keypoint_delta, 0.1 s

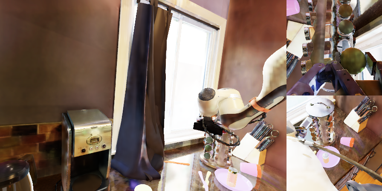R 429 240 824, 44 62 65, -83 0 56, 45. Camera 538, 1 10 100, 100 -8 0

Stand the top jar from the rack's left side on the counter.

R502500499466499523534499477
